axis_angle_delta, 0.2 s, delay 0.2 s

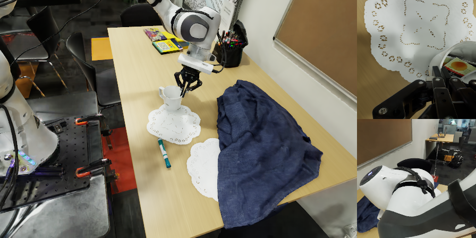R 565 141 96, -31 -19 -93, -81 57 16, 6. Camera 274 -465 654, 29 62 -73, 94 -34 8

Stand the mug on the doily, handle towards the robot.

position: -0.2 -2.1 1.8; rotation: -0.03 -0.03 1.00 21.9; gripper: 0.0
